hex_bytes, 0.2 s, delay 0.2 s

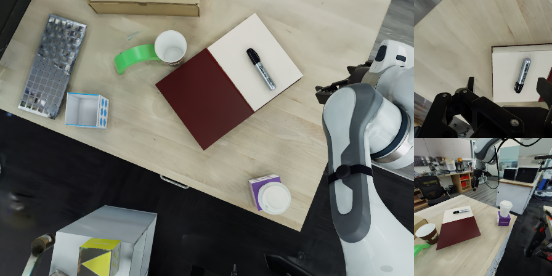R 313 824 173, -17 94 28, -85 0 -53, 88. Camera 1026, 0 100 4, 100 0 0

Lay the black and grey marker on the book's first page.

800800800800800800000
